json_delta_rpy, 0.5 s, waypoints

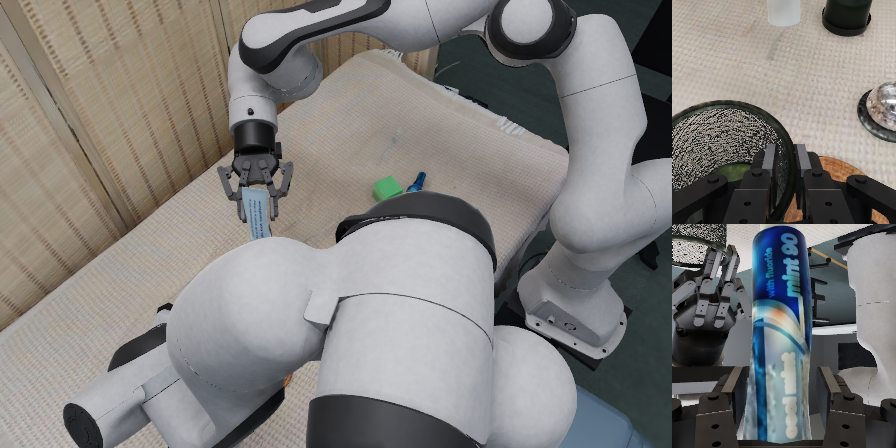R 467 129 272, -71 64 -30, -67 -74 0, 40. L 402 285 143, 21 -72 -66, -96 -29 1, 10. Camera 24 422 986, 38 -42 -83, -74 -67 1

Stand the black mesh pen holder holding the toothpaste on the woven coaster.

{"right": {"position": {"x": -53.0, "y": 102.9, "z": 5.1}, "rotation": {"roll": -0.2, "pitch": -0.2, "yaw": 0.0}, "grip": 0.01}, "left": {"position": {"x": -78.8, "y": -11.3, "z": -31.4}, "rotation": {"roll": 1.2, "pitch": -0.2, "yaw": 0.3}, "grip": 0.00}}
